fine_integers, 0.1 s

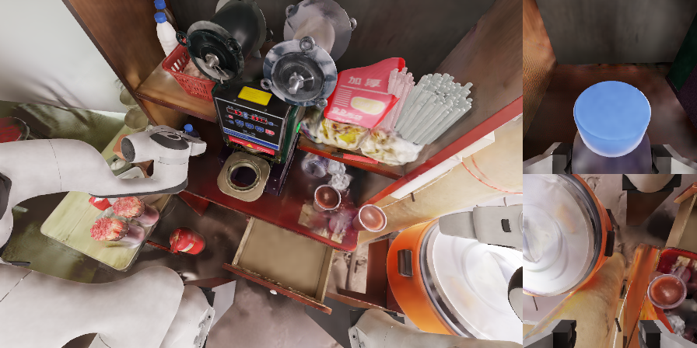R 277 -391 511, 17 -14 -98, 1 99 -14, 45. L 594 413 292, 68 -25 -69, -33 -94 2, 52. Camera 138 82 991, 42 4 -91, 11 -99 0
27656,-39096,51112,-31,29594,-2033,4467,59408,41337,29156,27205,-4568,11603,5241

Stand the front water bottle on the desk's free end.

27659,-39090,51111,-52,29605,-2036,4565,59435,41357,29162,27207,-4563,11611,4865
